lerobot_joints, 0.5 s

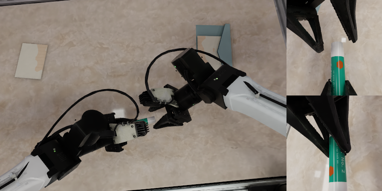R joints 38 114 79 -36 -52 -42, 255 -37 106, -32 74 -59, 93 13 -33, 52. L joints -52 96 49 6 13 31, 241 29 92, 28 -72 -64, -95 -13 -27, 18. Camera 156 -6 752, 25 0 -97, -9 -100 -2
{"right_j1.pos": 37.8, "right_j2.pos": 113.6, "right_j3.pos": 79.5, "right_j4.pos": -35.9, "right_j5.pos": -51.6, "right_j6.pos": -42.1, "right_grip.pos": 55, "left_j1.pos": -51.7, "left_j2.pos": 96.4, "left_j3.pos": 49.2, "left_j4.pos": 6.2, "left_j5.pos": 12.6, "left_j6.pos": 30.7, "left_grip.pos": 19}

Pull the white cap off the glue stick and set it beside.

{"right_j1.pos": 38.5, "right_j2.pos": 116.0, "right_j3.pos": 79.5, "right_j4.pos": -34.7, "right_j5.pos": -51.1, "right_j6.pos": -41.4, "right_grip.pos": 54, "left_j1.pos": -51.8, "left_j2.pos": 96.6, "left_j3.pos": 49.2, "left_j4.pos": 5.7, "left_j5.pos": 12.4, "left_j6.pos": 30.6, "left_grip.pos": 3}
